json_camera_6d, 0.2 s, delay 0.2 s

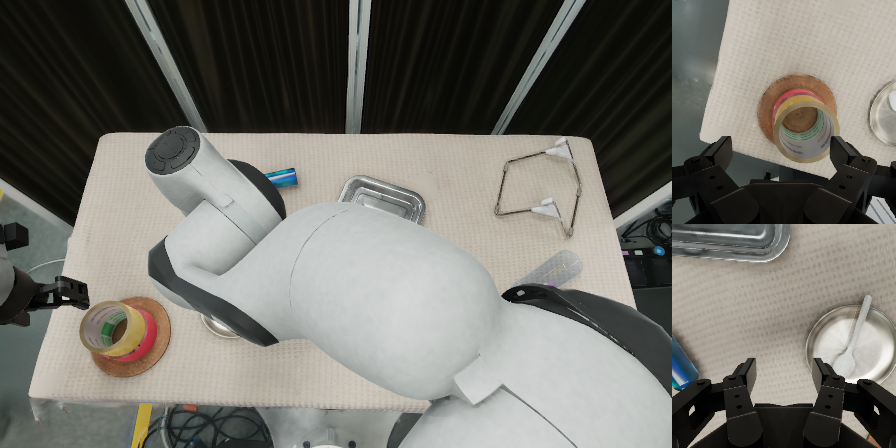R -168 31 798, 6 36 93, -27 90 -33, 51. L -445 138 679, 1 39 92, 96 -27 11, 85. Camera 873, 0 -39 -92
{"right": {"position": [-0.168, 0.031, 0.798], "rotation": [0.960, 0.234, -0.154, -0.273, 0.904, -0.328], "gripper": 0.051}, "left": {"position": [-0.445, 0.138, 0.679], "rotation": [-0.288, -0.882, 0.374, 0.958, -0.267, 0.107], "gripper": 0.085}}

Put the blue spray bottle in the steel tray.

{"right": {"position": [-0.155, -0.035, 0.831], "rotation": [0.997, 0.051, -0.058, -0.068, 0.935, -0.348], "gripper": 0.064}, "left": {"position": [-0.445, 0.138, 0.678], "rotation": [-0.288, -0.882, 0.374, 0.958, -0.267, 0.107], "gripper": 0.085}}
